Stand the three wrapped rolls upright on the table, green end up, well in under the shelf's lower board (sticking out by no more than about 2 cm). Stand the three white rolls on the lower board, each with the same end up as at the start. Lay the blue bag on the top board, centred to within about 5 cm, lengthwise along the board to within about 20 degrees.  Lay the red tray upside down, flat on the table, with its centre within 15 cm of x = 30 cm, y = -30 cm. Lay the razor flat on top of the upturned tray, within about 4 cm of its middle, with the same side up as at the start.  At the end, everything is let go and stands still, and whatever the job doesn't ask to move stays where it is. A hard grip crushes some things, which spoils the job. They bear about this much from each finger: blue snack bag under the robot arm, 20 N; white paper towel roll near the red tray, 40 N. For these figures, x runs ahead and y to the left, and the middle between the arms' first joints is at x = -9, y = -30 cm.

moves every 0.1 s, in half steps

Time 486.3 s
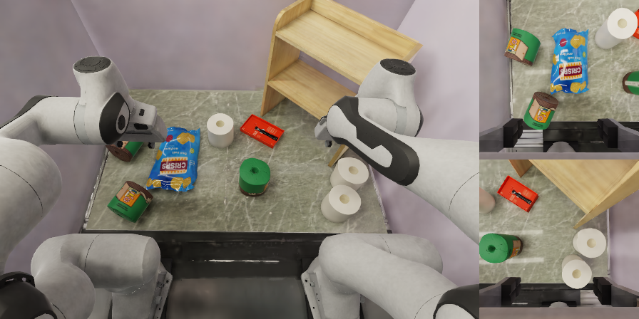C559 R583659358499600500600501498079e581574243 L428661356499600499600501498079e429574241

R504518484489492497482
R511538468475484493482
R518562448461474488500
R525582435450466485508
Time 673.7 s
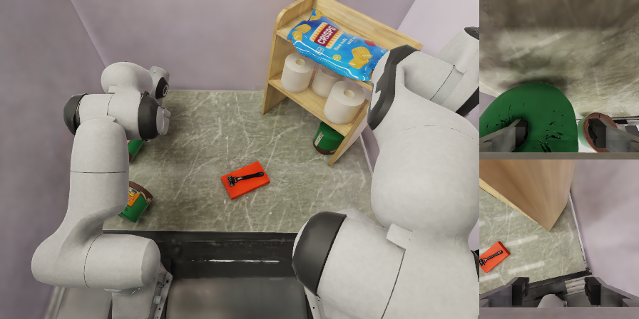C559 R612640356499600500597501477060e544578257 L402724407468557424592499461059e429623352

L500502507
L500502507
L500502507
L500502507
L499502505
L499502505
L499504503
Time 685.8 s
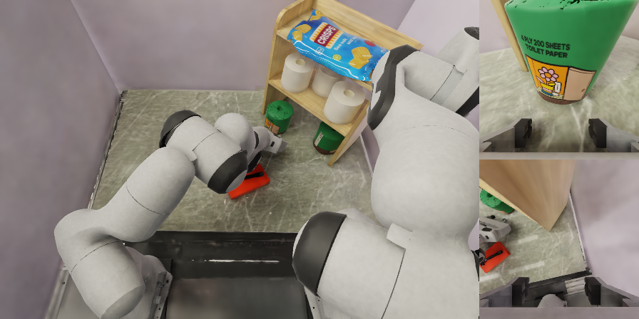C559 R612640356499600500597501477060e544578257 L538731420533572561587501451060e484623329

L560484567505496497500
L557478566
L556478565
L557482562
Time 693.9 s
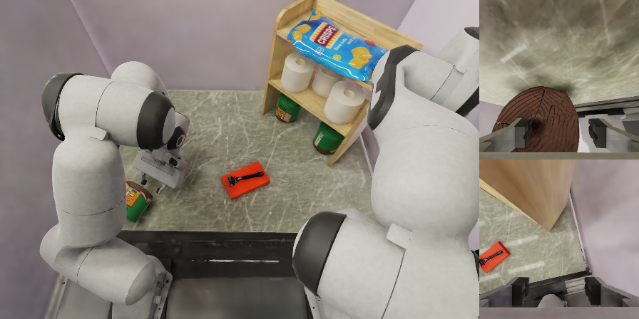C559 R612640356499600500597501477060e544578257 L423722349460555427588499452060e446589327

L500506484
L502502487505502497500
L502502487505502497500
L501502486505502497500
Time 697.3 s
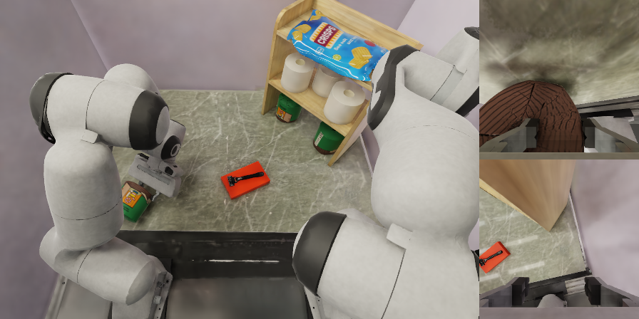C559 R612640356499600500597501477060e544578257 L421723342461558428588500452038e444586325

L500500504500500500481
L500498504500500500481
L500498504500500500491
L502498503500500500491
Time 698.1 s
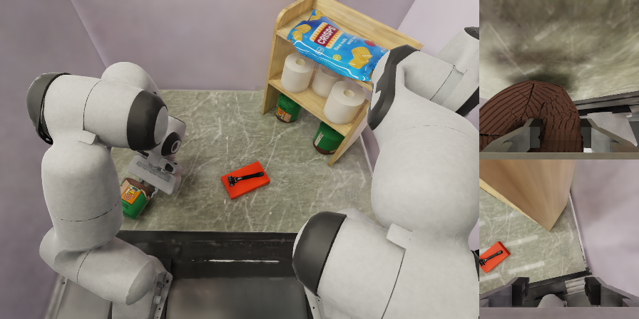C559 R612640356499600500597501477060e544578257 L421720343460557428587500451035e444585323

L500462493
L498474489
L498480485
L497482483
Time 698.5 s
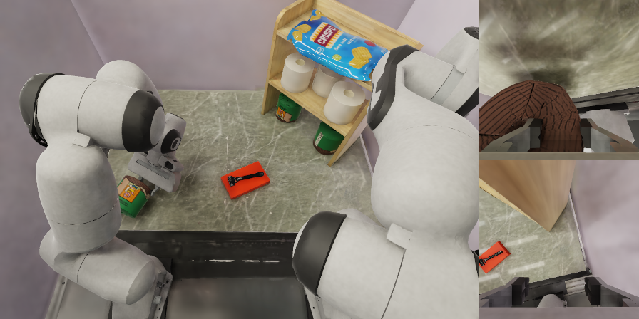C559 R612640356499600500597501477060e544578257 L421718344460557428587500452035e443584322

L498482485
L498486489
L500488493
L501494497
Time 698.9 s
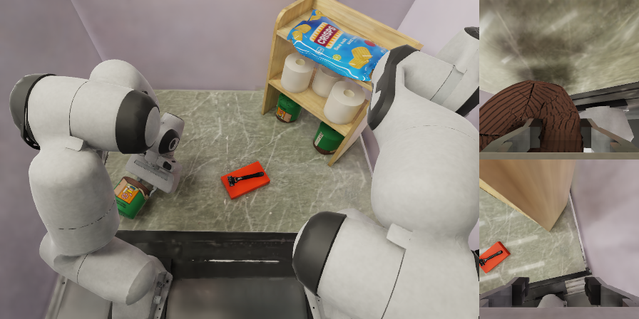C559 R612640356499600500597501477060e544578257 L421716342461558428588500452035e442582319

hold
hold
L501506502
L501506502
L501506502
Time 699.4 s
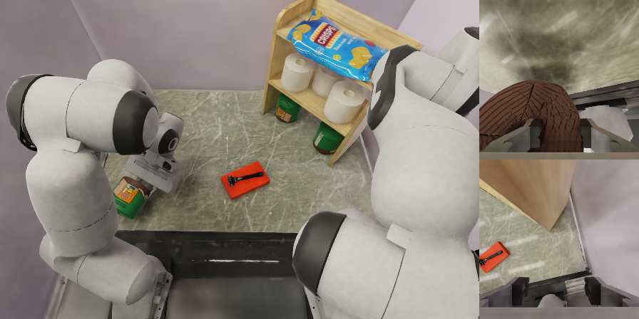C559 R612640356499600500597501477060e544578257 L421715342461558429588500452035e441581318

L499506503
L499506503
L498506501
L498506501
L513504534498484501490
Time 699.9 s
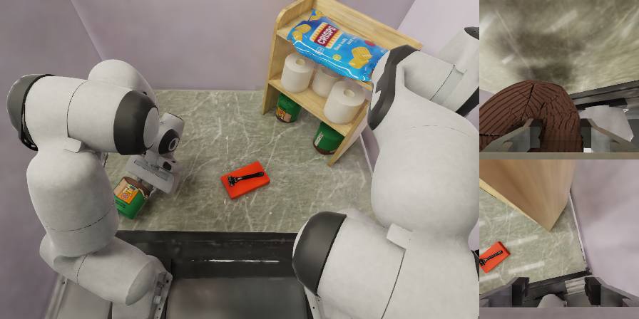C559 R612640356499600500597501477060e544578257 L421715342461558428588500452035e442582319

L526504566498470501490
L546502607500448500490
L558502635499436498490
L560506652497428499490
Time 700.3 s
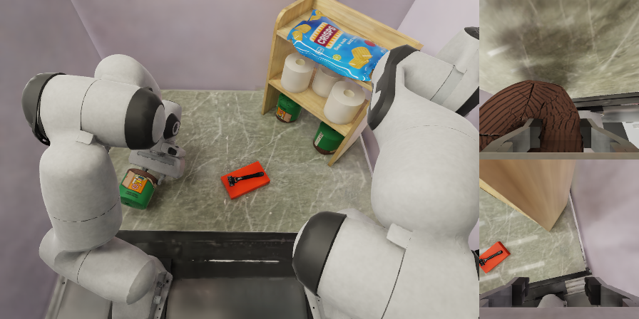C559 R612640356499600500597501477060e544578257 L427714355477559422596501472035e442586325

L562508658496426498490
L564510659495424496490
L568510657495424496490
L571508658497424495490
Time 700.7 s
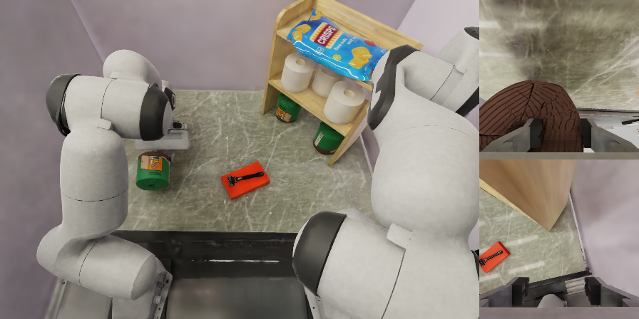C559 R612640356499600500597501477060e544578257 L436714376507559420599502510035e441597336

L571506658496426493490
L570502661498426492490
L570498661498426492490
L569496663498426492490
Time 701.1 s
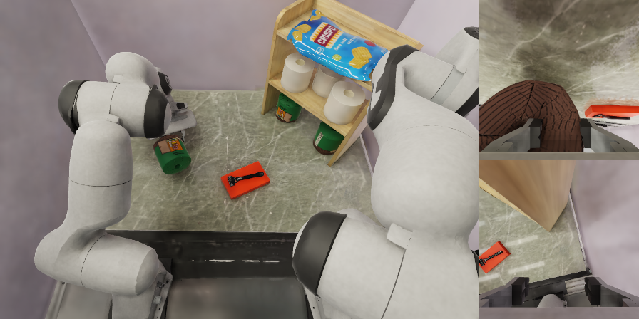C559 R612640356499600500597501477060e544578257 L444716395532560426591503542035e438607344

L566492663499426491490
L566490663499426491490
L565488664499426491490
L564488666501426490490
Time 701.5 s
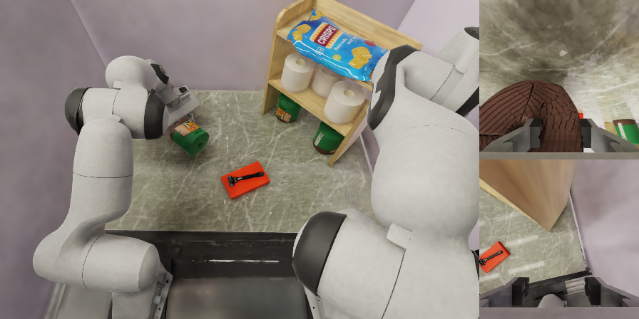C559 R612640356499600500597501477060e544578257 L455716420559560446566503575035e434618350

L562488667501426490490
L555496651501434490490
L546502635501440490490
L528520597503460489490
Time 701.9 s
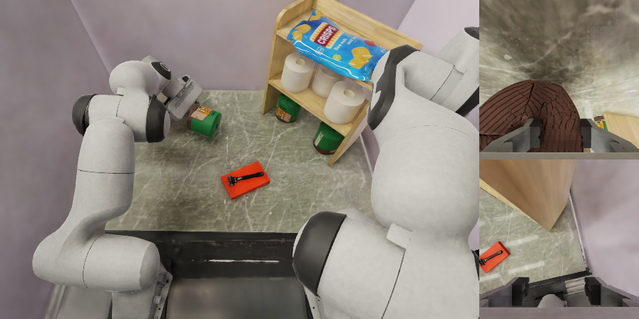C559 R612640356499600500597501477060e544578257 L464718439572560466541503591035e432626353

L514534564503474489490
L503532542503484489490
L498526533503488489490
L499506531503488489490
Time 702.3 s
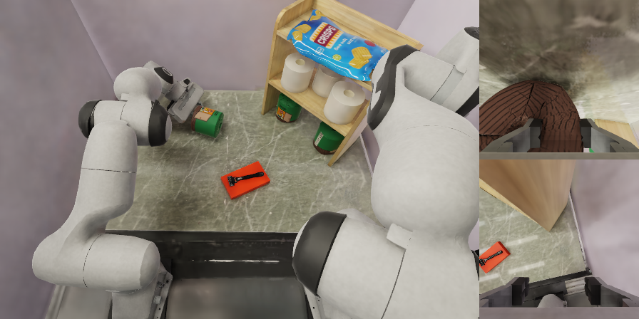C559 R612640356499600500597501477060e544578257 L465724442574560469536503593035e432632354

L499500531504490491490
L501498530505490493490
L500496528505490493490
L500496528505490493490
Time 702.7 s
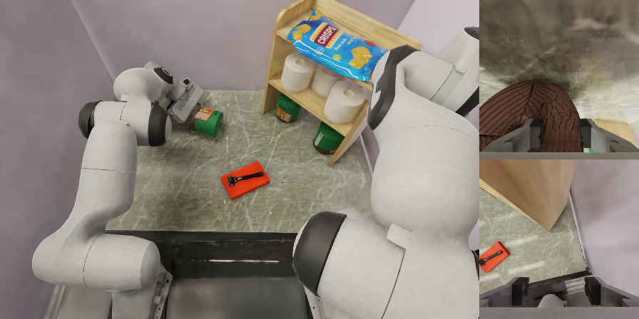C559 R612640356499600500597501477060e544578257 L465724442575559469536503593035e431633355

L500496528505490493490
L501498525505490493490
L499498519504494495490
L499500510
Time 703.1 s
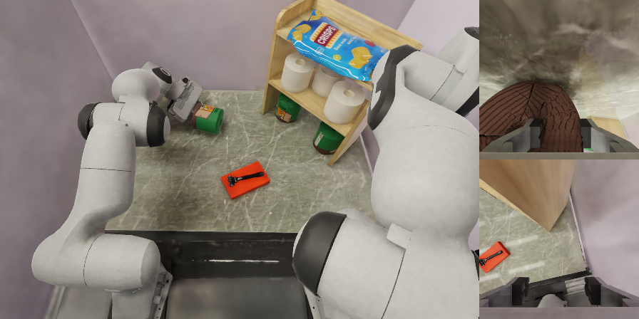C559 R612640356499600500597501477060e544578257 L465724445577557474532500595035e430634355

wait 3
L501496497
L501496497
L501496497
L501496497
L501496497
L501496497
L501496497
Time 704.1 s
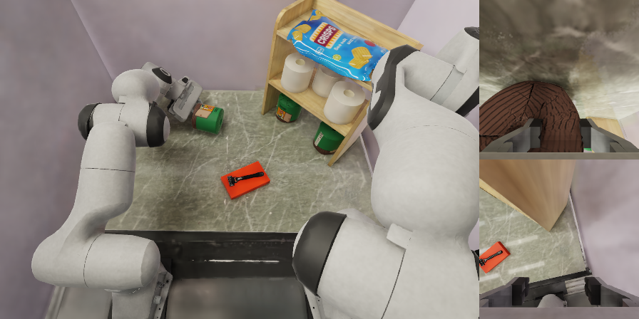C559 R612640356499600500597501477061e544578257 L465724446578557474532500595035e430634355

L501496497500500500527
L501498497500500500527
L500498496500500500521
L499500494
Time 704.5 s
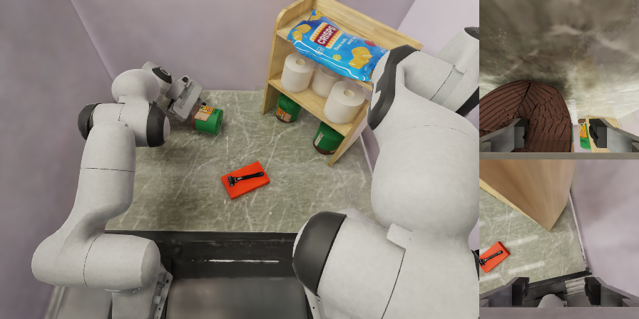C559 R612640356499600500597501477061e544578257 L465723446578557475531499595061e430634355

L499500494
L499500494
L499500494
L481496499
L466492506
L453484511
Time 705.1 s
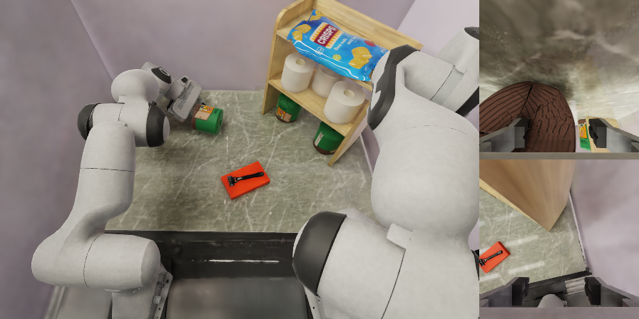C559 R612640356499600500597501477061e544578257 L464724446578557475531500595061e429634355

L445476516
L454470513
L467468510
L481444507
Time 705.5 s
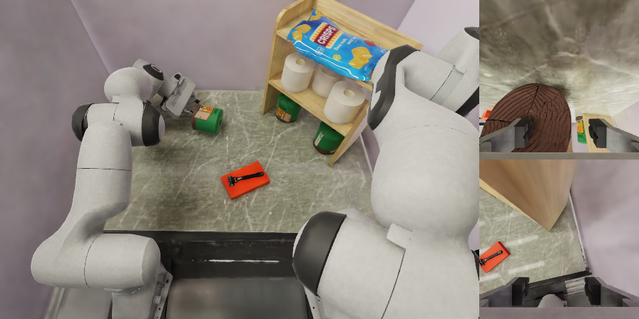C559 R612640356499600500597501477061e544578257 L458720448579556476530499595061e426634355

L489418504498506504500
L489394502498506504500
L488380500497504506500
L486412496497502506500
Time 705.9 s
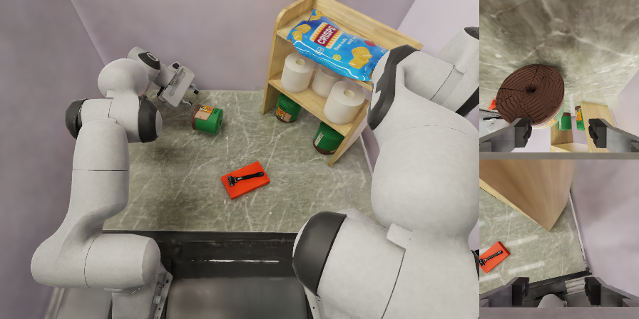C559 R612640356499600500597501477061e544578257 L458705449579556475532497595061e426628354

L486450492494500506500
L489484488493500504500
L490504487493500504500
L491510489493500504500
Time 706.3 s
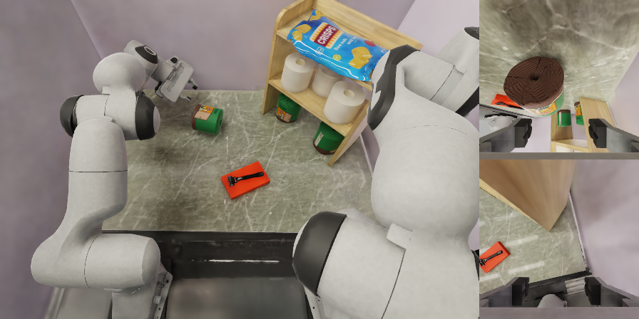C559 R612640356499600500597501477061e544578257 L457701449579557475532497595061e426624352

L492506493493500504500
L492500498496500505500
L493496500
L497496502
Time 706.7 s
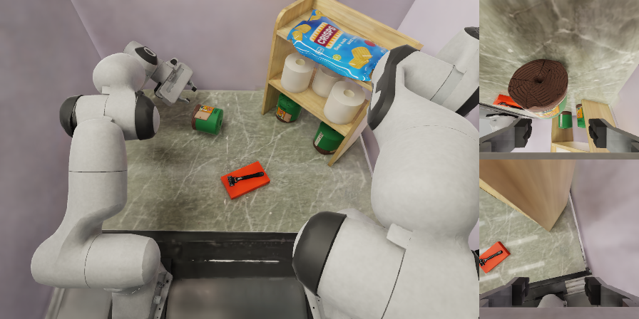C559 R612640356499600500597501477061e544578257 L456702448578558474532500595061e426624352

L499494503
L501496502
L502496503
hold
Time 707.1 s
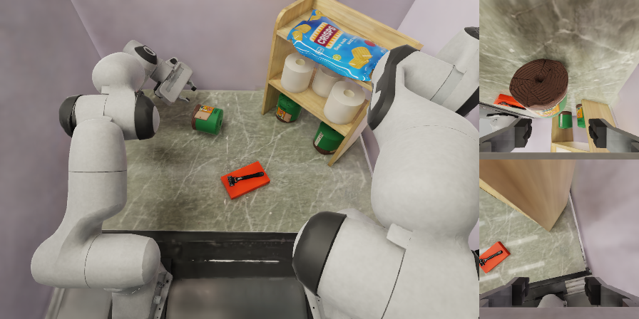C559 R612640356499600500597501477061e544578257 L456701448577558474532500595061e426624352

hold
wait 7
R469518514505492504500
R434538526511482507500
R397562541518472511500
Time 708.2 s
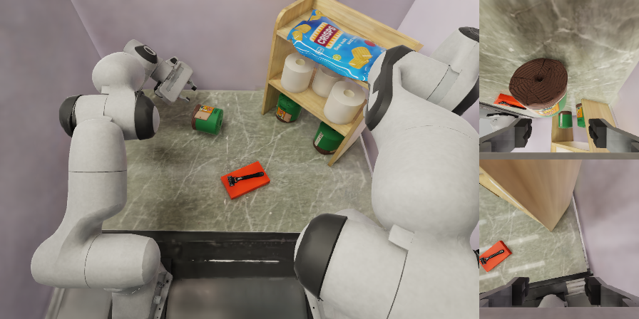C559 R610641357499600500598501479061e545578257 L456701448577558474532500595061e426624352

R371580549524464514500
R363590547528460516500
R364592544531460517500
R370590543531460517500
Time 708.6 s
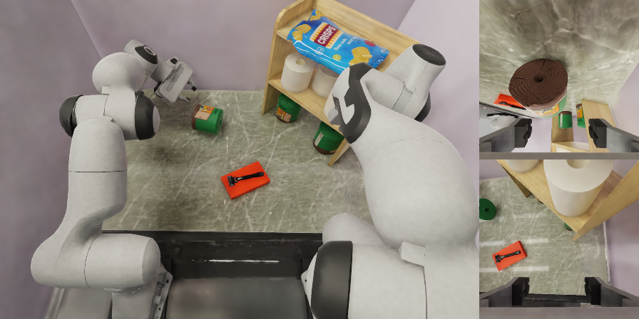C559 R587653367490599511600510500061e550577252 L456701448577558474532500595061e426624352

R373590544531462517500
R374588545529462518500
R376590546528462516500
R377590548526462517500
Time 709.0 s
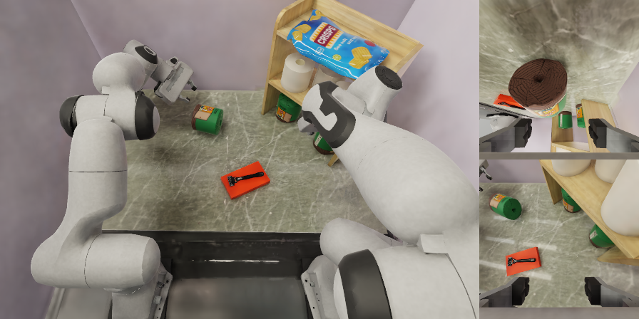C559 R569663373481596521597515518061e556574253 L456701448577558474532500595061e426624352

R380592548526462517500
R382594552527460519500
R387596556529460518500
R390598566529458518500
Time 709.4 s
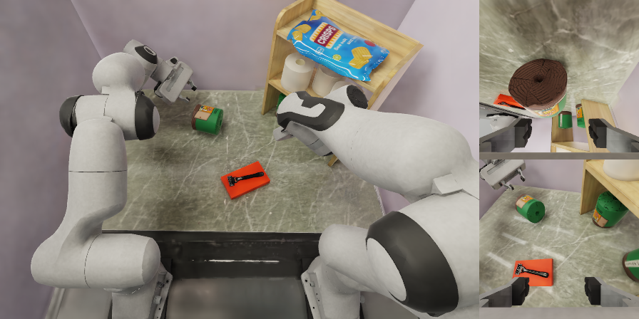C559 R547677380466589529588520544061e567569270 L456701448577558474532500595061e426624352

R394602573529458518500
R399606581529458518500
R404612586529458518500
R410614592531458517500
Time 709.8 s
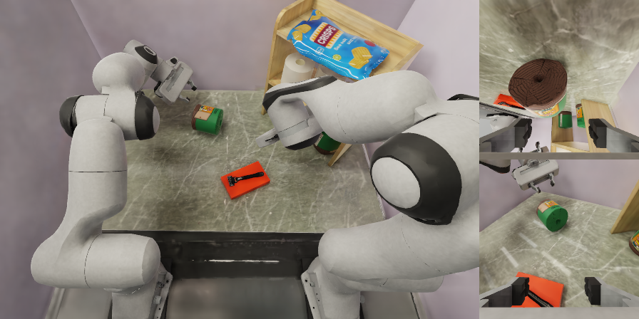C559 R529690389448580530571521567061e573571298 L456701448577558474532500595061e426624352

R413618594532458516500
R416618595534458515500
R418620594534458515500
R417618592534456515500
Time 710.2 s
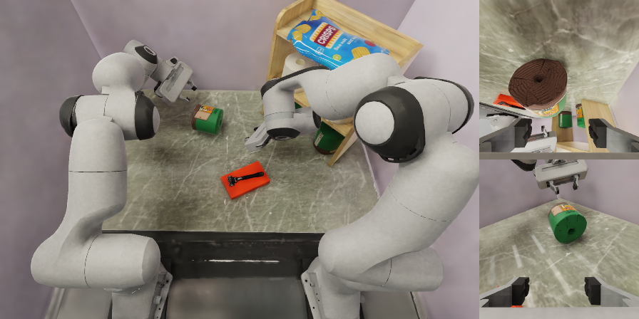C559 R517704400435571528553516583061e577582323 L456701448577558474532500595061e426624352

R417616592535456517500
R420608586534460515500
R426600580533460513500
R452570558525472507500
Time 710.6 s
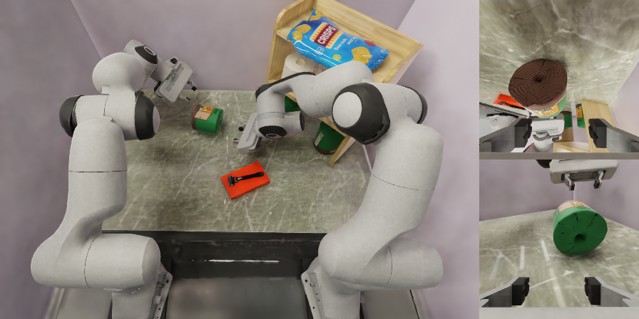C559 R502722412421558521530507595061e577601342 L456701448577558474532500595061e426624352

R478540538517484502500
R497514523512494497500
R507496512509496495500
R508488507509498495500
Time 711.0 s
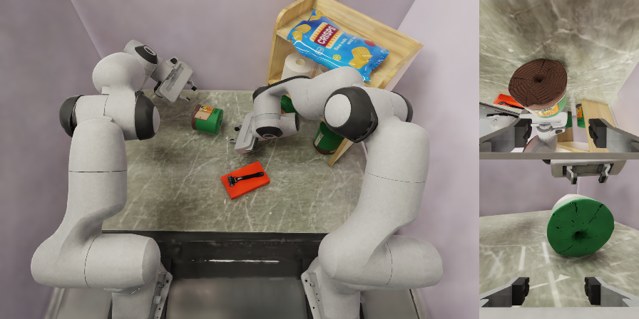C559 R500726416419556520526504596061e576608346 L456701448577558474532500595061e426624352

R509490504506498494500
R509492499506498494500
R508492498504498495500
R507494496
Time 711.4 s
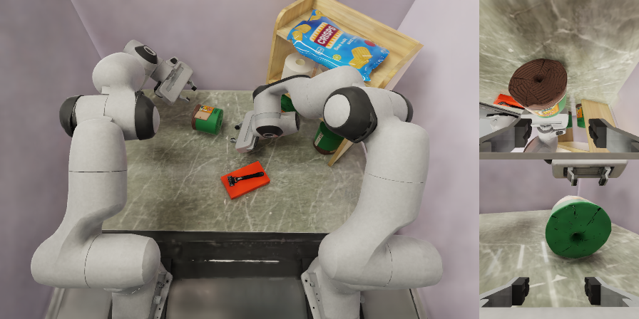C559 R500725417420556521525500597061e575608346 L456701448577558474532500595061e426624352

R506496494
R505498493
R504502491
R502502492
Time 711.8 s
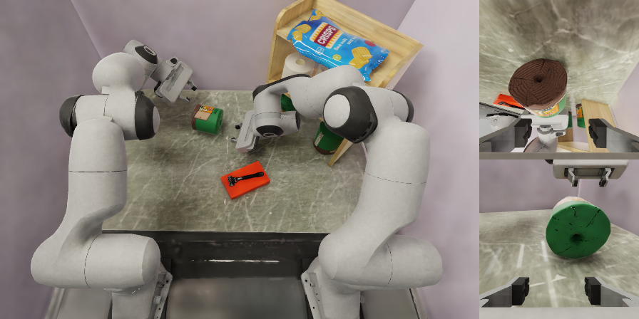C559 R501725416420557520525500597061e575607345 L456701448577558474532500595061e426624352

R501502495
hold
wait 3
R471494510498506501500
R443488517498510501500
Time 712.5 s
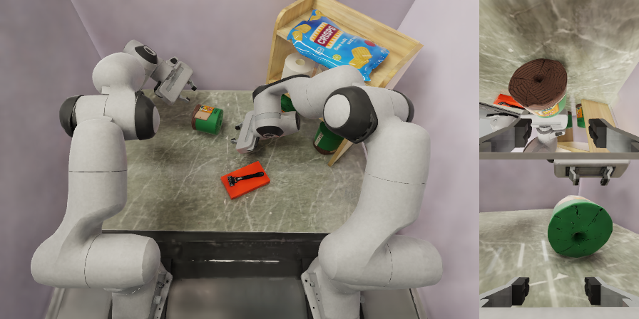C559 R500725416421558520525500597061e574607345 L456701448577558474532500595061e426624352

R415484524498514501500
R396482532500516500500
R411490530498514501500
R438502529498512504500
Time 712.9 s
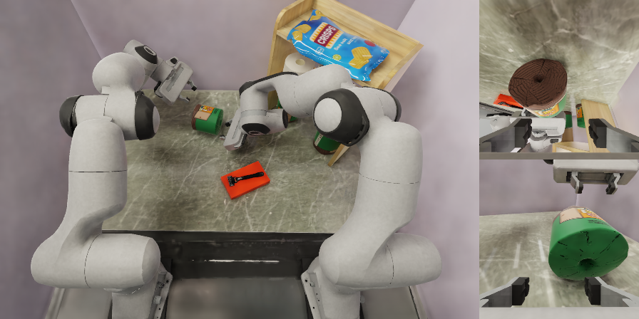C559 R488720417423559524529498596061e568607344 L456701448577558474532500595061e426624352

R465514527496510505500
R481522527496508505500
R487524526494508506500
R486522524496508505500
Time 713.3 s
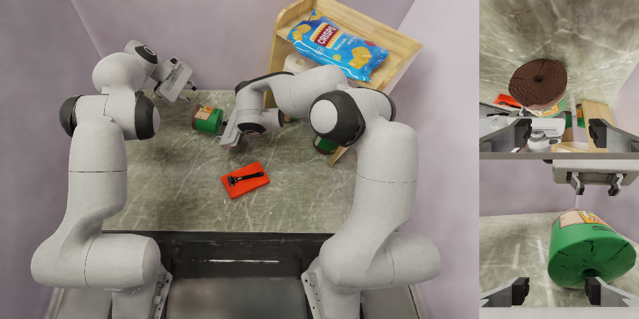C559 R486721418423559525530498595061e567608344 L456701448577558474532500595061e426624352

R485520522496508505500
R482518522496506505500
R477516520496506505500
R473518520496506505500
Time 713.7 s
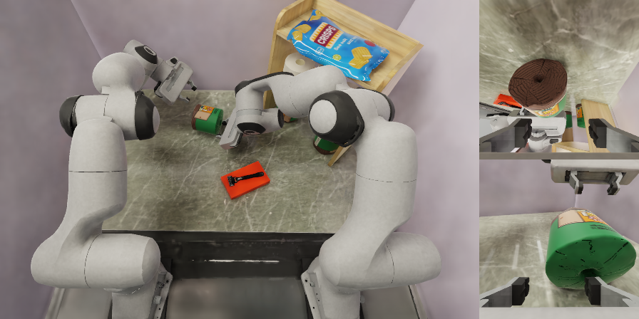C559 R486721418423558525530498595061e566609345 L456701448577558474532500595061e426624352

R468518521496506505500
R465520523496506505500
R463520524496506505500
R464522525495506503500
